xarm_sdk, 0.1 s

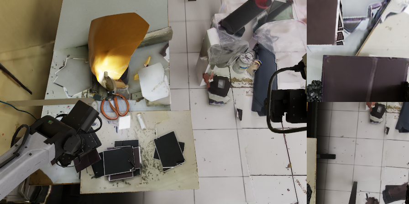R 271 -348 305, 46 3 -89, 1 -100 -2, 94. L 240 190 67, 10 8 -99, 51 -86 -2, 78. Camera 74 -30 799, 40 -2 -92, -4 -100 0
right.set_servo_cartesian([271.1, -347.7, 304.9, -178.4, -27.1, -0.3])
right.set_gripper_position(850)
left.set_servo_cartesian([239.8, 189.6, 67.4, -178.8, -7.4, 30.6])
left.set_gripper_position(706)

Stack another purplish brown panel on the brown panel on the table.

right.set_servo_cartesian([270.9, -347.6, 305.0, -178.4, -27.1, -0.3])
left.set_servo_cartesian([251.2, 220.3, 76.0, -180.2, -8.9, 13.4])
left.set_gripper_position(599)
